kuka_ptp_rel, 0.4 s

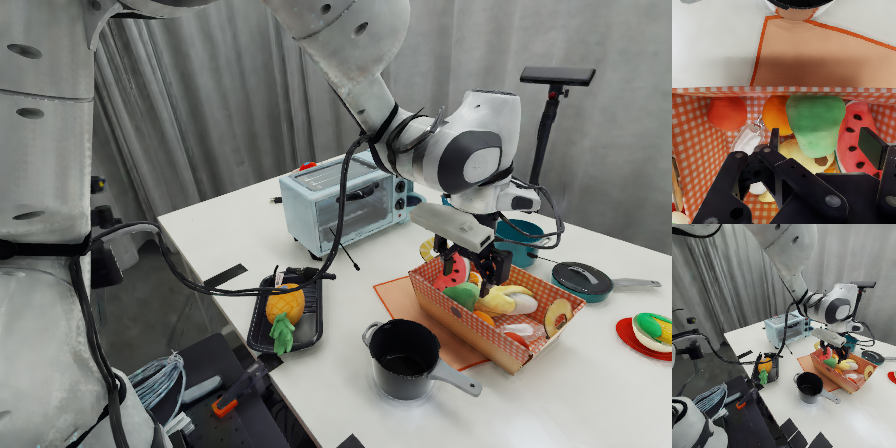R joints -8 22 3 -118 -2 139 -2, 583 -50 113, -3 0 -100, 3 100 0, 79. Camera 111 -339 557, 48 72 -50, 80 -59 -9

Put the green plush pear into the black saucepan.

PTP_REL {A1 0.32, A2 1.72, A3 -0.26, A4 -0.10, A5 -0.59, A6 1.82, A7 0.62}
GRIP(79.6)
